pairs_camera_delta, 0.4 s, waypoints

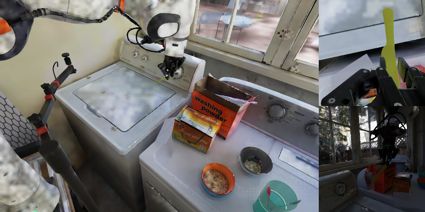R 46 -138 796, -8 58 81, 80 -44 40, 21. Camera 685, 0 -74 -67

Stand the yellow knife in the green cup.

position x=+77 y=+44 z=-137 rotation rx=-7.3 ry=-1.7 rz=-5.9 grip=-21
